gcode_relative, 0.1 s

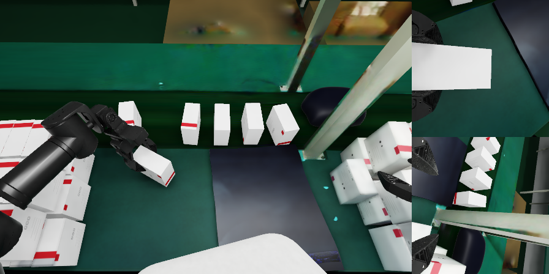R 372 -452 340, 76 28 -59, 36 -93 1, 92. L 468 226 116, -19 -37 -91, -88 48 -1, 59. Camera 152 17 856, 50 0 -87, 1 -100 0

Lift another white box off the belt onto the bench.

T2 G91 G1 X0.5 Y-0.1 Z1.0 A0.0 B-0.2 C-0.1 S49.3
